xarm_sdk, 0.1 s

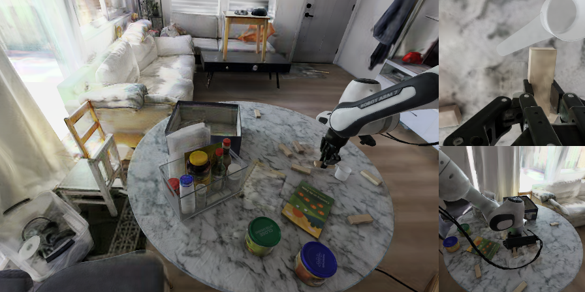R 583 -286 44, 1 -1 -100, -74 68 -1, 24. Camera 380 449 609, 58 -51 -63, -62 -78 6
arm.set_servo_cartesian([583.3, -286.3, 44.0, -179.5, -0.1, -132.6])
arm.set_gripper_position(231)

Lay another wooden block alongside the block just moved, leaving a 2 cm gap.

arm.set_servo_cartesian([576.8, -282.5, 56.0, -180.3, -0.3, -132.6])
arm.set_gripper_position(4)
